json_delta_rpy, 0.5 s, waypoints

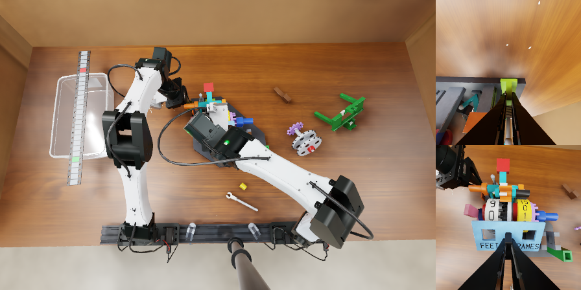R 301 19 168, 54 4 -84, 7 -100 0, 10. L 469 136 56, 4 -40 -92, 100 9 0, 10. Camera 29 18 894, 30 0 -95, -1 -100 -1

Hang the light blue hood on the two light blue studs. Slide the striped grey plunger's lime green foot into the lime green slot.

{"right": {"position": {"x": 0.1, "y": -0.1, "z": 0.0}, "grip": 0.00}, "left": {"position": {"x": 1.7, "y": -10.6, "z": -2.7}, "rotation": {"roll": 0.1, "pitch": 0.0, "yaw": -0.7}, "grip": 0.00}}
